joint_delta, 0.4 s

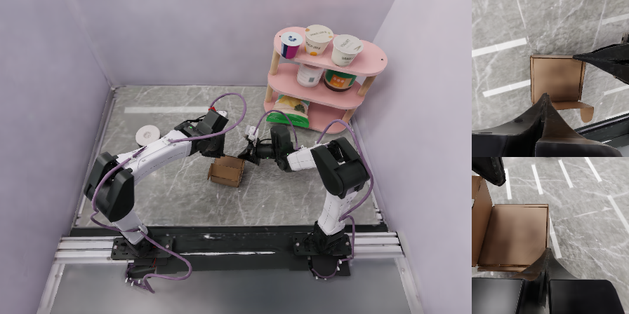R joints 24 106 43 34 -48 -22, 332 -31 78, 23 92 -32, 97 -24 0, 0. L joints -42 95 73 -36 -8 -28, 303 48 145, 48 -26 -84, -23 -96 16, 0. Camera -187 17 949, 51 -3 -86, -2 -100 3

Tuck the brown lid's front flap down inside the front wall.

R498501498496500500500 L494507440552506496500
